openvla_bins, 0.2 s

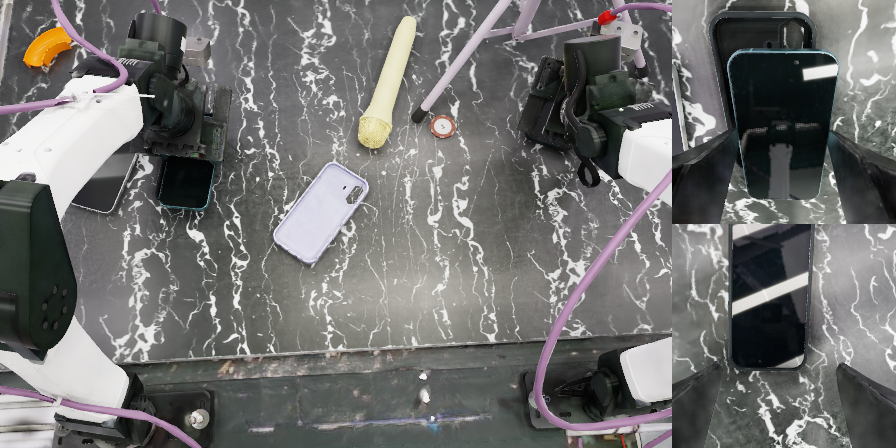R 331 -144 822, 27 -36 89, 94 30 -17, 89. L -208 -105 831, 4 -1 100, 99 10 -4, 71. Camera 798, -1 -32 -95

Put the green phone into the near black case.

130 124 130 127 125 132 255 128 128 128 128 128 128 87
